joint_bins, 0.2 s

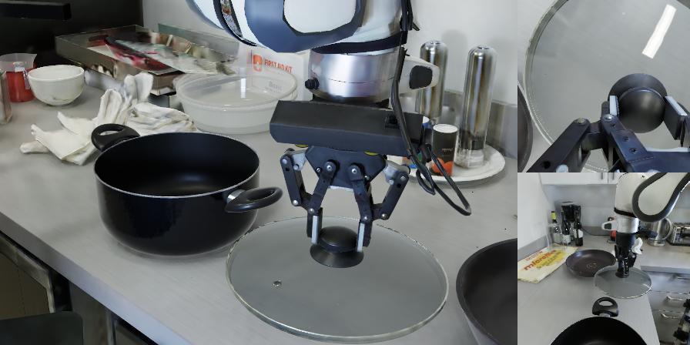R joints 3 4 10 -139 0 143 -47, 474 114 134, -3 2 -100, -86 51 3, 45. Camera 220 -500 504, 24 88 -41, 97 -26 0

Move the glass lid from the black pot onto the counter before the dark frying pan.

129 139 126 128 123 139 131 15
